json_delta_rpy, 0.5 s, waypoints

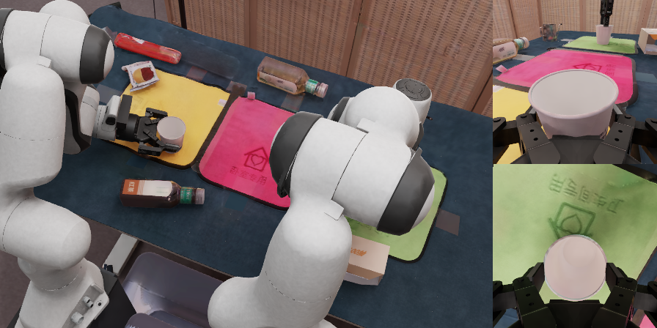R 519 -325 93, 0 0 -100, -34 94 0, 66. L 462 210 44, 33 -91 -25, -94 -34 0, 66. Camera -244 -294 1226, 50 21 -84, 39 -92 0

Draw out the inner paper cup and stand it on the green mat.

{"right": {"position": {"x": 0.0, "y": 0.1, "z": 0.0}, "grip": 1.00}, "left": {"position": {"x": 0.2, "y": 0.1, "z": 0.1}, "grip": 1.00}}
